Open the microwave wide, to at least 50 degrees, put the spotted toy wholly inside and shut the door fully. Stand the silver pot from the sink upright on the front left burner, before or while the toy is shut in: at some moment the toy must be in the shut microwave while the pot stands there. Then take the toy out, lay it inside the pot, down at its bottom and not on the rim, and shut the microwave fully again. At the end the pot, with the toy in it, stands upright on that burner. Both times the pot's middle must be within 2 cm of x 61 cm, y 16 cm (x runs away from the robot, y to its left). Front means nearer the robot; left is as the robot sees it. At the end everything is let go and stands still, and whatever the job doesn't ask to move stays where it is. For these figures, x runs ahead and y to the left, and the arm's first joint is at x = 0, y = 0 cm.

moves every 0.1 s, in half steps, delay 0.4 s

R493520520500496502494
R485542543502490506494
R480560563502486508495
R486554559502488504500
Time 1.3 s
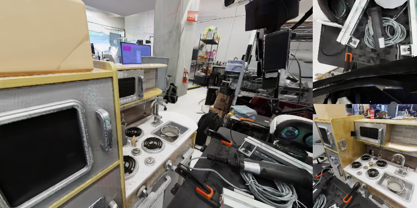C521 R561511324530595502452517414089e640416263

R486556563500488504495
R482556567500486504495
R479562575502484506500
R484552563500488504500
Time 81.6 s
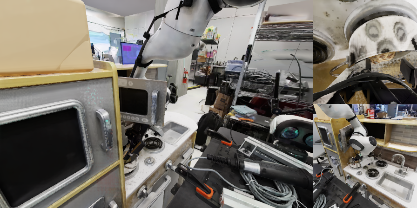C521 R466602360452576456562494422052e539461325

hold
hold
hold
hold
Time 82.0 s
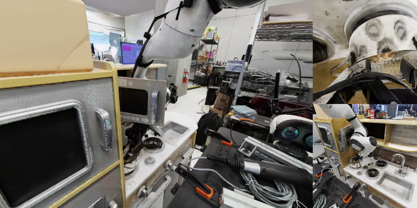C521 R465601360451575455562494422052e539461325

hold
R512456512500504498500
R525412521500506496500
R537370531500514490500
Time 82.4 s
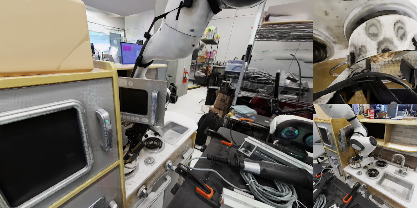C521 R466601360452575455563494422052e539461325

R549338532500522486500
R545368514498520488500
R552368506496524486500
R560372504495528480500
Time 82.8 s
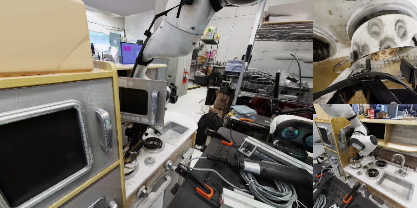C521 R466598362452576456562494422052e540458325

R568364512495536474500
R571350518495542472500e584378449
R571342520493548472500e594380451
R573342520491550472500
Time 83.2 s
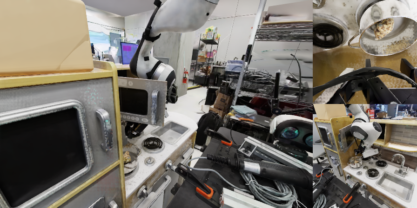C521 R470579369452578460555491417052e546444323

R575348513489552472500
R572354506487552474500
R568360488483554477500
R565364474481554479500
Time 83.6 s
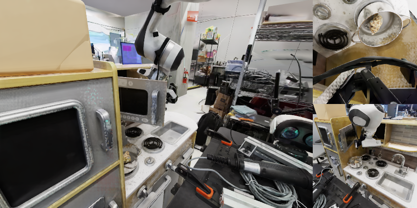C521 R478560375457583465538482409052e555431318

R562368450477554485500
R560370430474552489500
R555378398472552495500
R552386376470552499500
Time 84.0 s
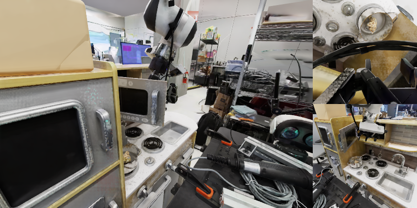C521 R487539381461587471512474404052e568419313

R543408366474548505500
R538426369480546509500
R532442373484542509500
R526450377490546508495
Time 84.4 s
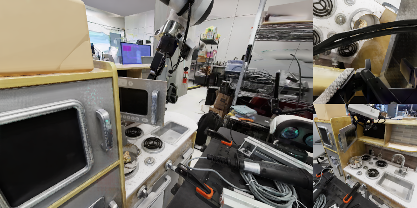C521 R494521376461588473486465407052e584410308

R524454379494550506495
R522460393500554504500
R523468407504556502500
R522478427508558498500
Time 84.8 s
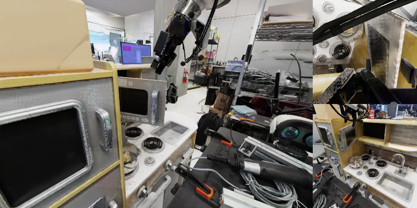C521 R498510361455585474467457416051e606405303

R520488441510558494500
R517496457510556492500
R513500468512556490500
R511506480512554486500
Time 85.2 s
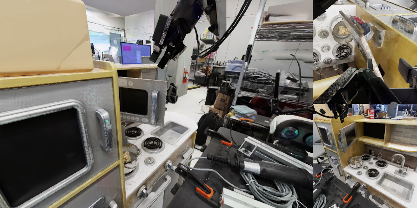C521 R498504347450586487448459426046e622405296

R508508486511554484500
R506512490511554482500
R504514494509554480500
R502520496507554478500
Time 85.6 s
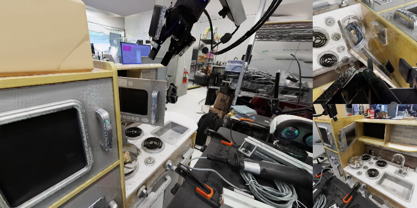C521 R499502341455589505428467439046e624406285

R498526498503554478500
R494542500501552476500
R490556502499552476500
R488572506497544480500
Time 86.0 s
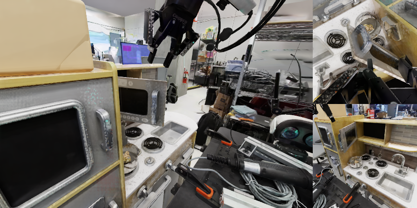C521 R499504339468592522412479458046e619406276

R486576508497536484500
R488574508496528488500
R490566504496522490500
R490550500496516494500
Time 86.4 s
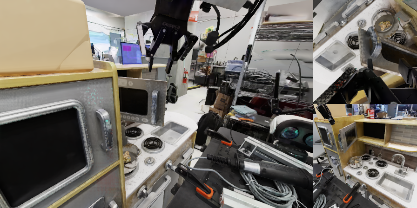C521 R500509339485594531402491480046e610406275

R492540498496512496500
R494532496496508498500
R496528496498506498500
R496526494498506498500
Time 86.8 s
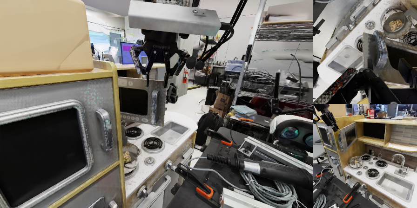C521 R499519341495594533400497492046e601405282

R496524494
R496524494
R496524494
R494518492498504502480
